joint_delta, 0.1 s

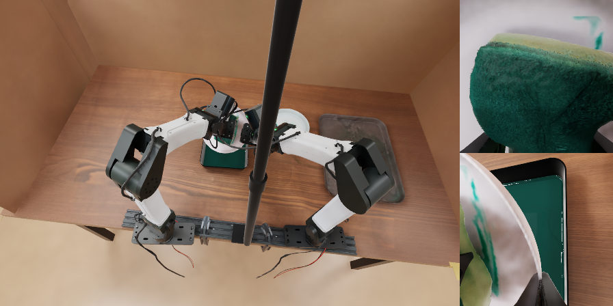R joints 37 90 55 -16 11 41, 341 -31 132, 60 22 -77, -3 -95 -30, 2. L joints -30 93 61 -24 -6 -15, 364 57 133, 53 -20 -82, -26 -96 7, 49. Camera -185 49 870, 52 -1 -86, 2 -100 2

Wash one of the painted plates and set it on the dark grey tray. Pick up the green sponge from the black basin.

R500499498501499499498 L504513499534550441495
